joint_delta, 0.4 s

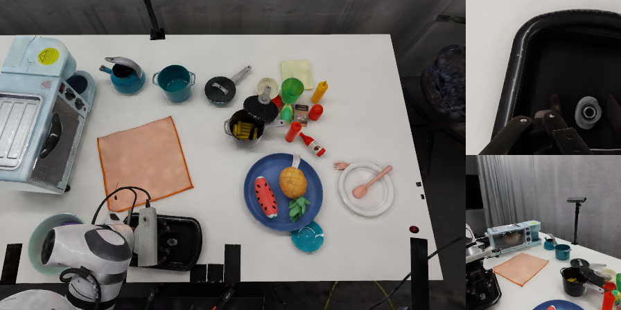R joints 29 8 -12 -153 -53 141 -29, 363 19 26, 5 -54 -84, -100 -8 0, 46. Camera 345 -165 882, 32 0 -95, 0 -100 0

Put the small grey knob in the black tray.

R519426518493567439447540
